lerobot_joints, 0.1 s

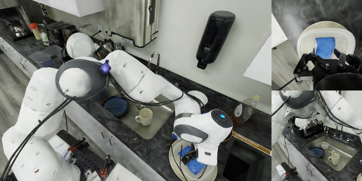R joints -8 37 -48 -108 35 129 43, 395 -487 29, -1 0 -100, 89 -46 -1, 81. Camera 35 -391 744, 60 38 -70, 54 -84 0
{"j1.pos": -7.6, "j2.pos": 37.4, "j3.pos": -47.8, "j4.pos": -107.8, "j5.pos": 35.3, "j6.pos": 129.2, "j7.pos": 43.1, "grip.pos": 92}

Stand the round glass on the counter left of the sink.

{"j1.pos": -7.4, "j2.pos": 36.7, "j3.pos": -47.9, "j4.pos": -108.3, "j5.pos": 35.1, "j6.pos": 129.1, "j7.pos": 43.2, "grip.pos": 91}
